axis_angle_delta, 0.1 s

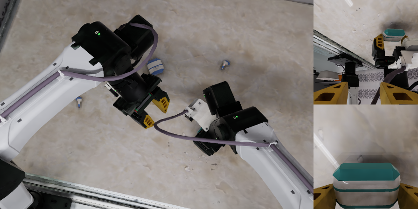R 283 -129 32, 7 7 -100, 86 -51 2, 59. L 272 22 177, -31 -57 -76, 88 -48 0, 29. Camera 151 -7 779, 24 6 -97, 21 -98 -1

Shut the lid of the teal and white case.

right position: -2.0 -1.2 -1.4; rotation: -0.62 0.78 0.09 5.7; gripper: 4.9
left rotation: -0.39 -0.92 -0.09 0.2; gripper: 2.8
